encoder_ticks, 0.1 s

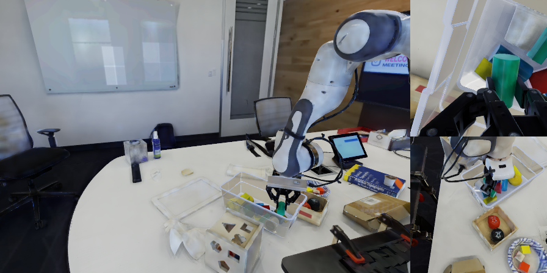R joints 17 41 -6 -132 4 170 45, 471 74 69, -4 -5 -100, 60 79 -7, 30. Camera -151 621 662, 89 -29 -35, -30 -95 1
2239,2518,1979,551,2089,3982,2558,30

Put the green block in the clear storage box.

2221,2534,1995,568,2095,3997,2552,44
